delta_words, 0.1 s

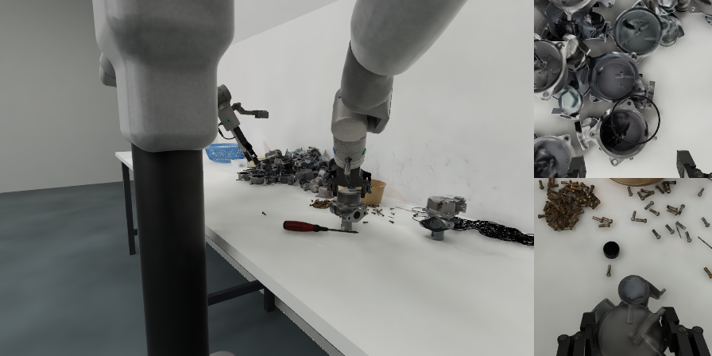R 187 173 724, 20 68 70, 96 -1 -27, 54. L -52 166 1190, 46 87 18, 36 0 -93, 72. Camera 259, 0 19 98, 100 0 0

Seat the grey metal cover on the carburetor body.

R left 2 down 1 near 3 tipnear 1 close 17 L tipaway 0
